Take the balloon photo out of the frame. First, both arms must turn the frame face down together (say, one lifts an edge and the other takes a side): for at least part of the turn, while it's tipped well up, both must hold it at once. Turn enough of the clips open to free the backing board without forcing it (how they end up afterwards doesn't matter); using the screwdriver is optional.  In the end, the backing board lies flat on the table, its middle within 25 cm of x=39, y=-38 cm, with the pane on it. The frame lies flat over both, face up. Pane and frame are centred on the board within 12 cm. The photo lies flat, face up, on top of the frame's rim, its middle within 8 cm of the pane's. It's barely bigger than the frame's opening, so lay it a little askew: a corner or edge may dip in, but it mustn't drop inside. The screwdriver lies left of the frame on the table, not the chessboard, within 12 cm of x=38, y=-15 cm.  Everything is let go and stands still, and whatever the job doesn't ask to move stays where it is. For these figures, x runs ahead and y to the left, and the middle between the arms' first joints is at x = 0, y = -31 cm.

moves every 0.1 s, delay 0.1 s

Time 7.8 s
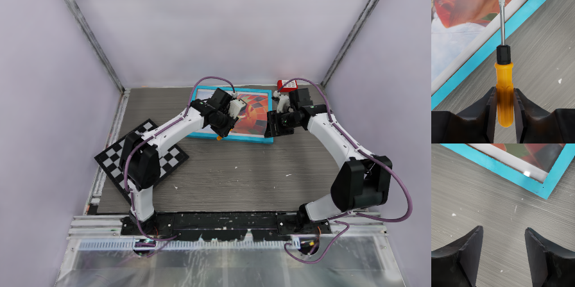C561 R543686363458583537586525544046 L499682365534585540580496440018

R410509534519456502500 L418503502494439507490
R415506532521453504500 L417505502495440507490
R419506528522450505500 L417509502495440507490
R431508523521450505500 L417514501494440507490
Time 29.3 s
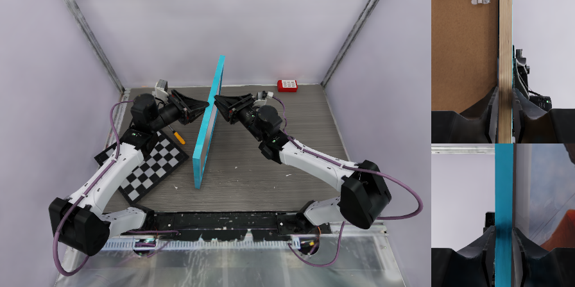C561 R497631365441490580491599506019 L489630357575510565517402495015

R499514499497501505490 L497516498497501501490
R500512500497501504490 L497514499497501499490
R500508500497500503490 L497511499497501499490
R500507500498500503490 L497510499497501498490
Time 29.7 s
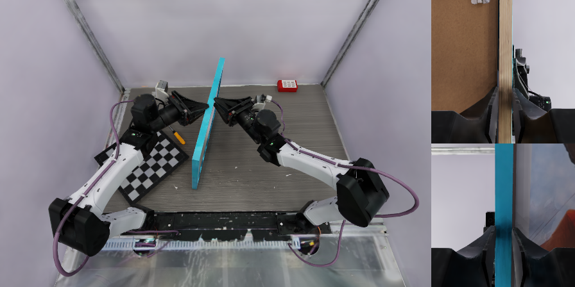C561 R497632365441489580489599506019 L489631357575511565518402496015

R500507498498499503521 L498510499497501498490
R500506496498498503521 L498510499497501498490
R507511492497496502520 L498509499
R514520489494494499500 L499504499
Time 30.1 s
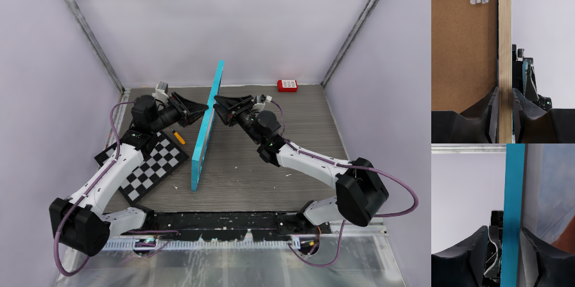C561 R497631364441486579487599508040 L489632357576511564517402497015

R534540484489492491487 L498508501498499501490
R554560483484493482487 L496511505498496503490
R580562487486498472490 L496518511497492508490
R593560491489503464500 L497524514497488512490
